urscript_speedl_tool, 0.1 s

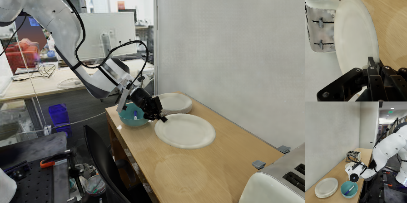R 39 400 615, 68 46 -57, -36 89 28, 7. Camera 514, -1 46 89, 100 1 0

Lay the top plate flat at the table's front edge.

speedl(in_tool([0.075, -0.009, 0.103, 0.00, 0.23, 0.12]), a=5)
rq_move(254)
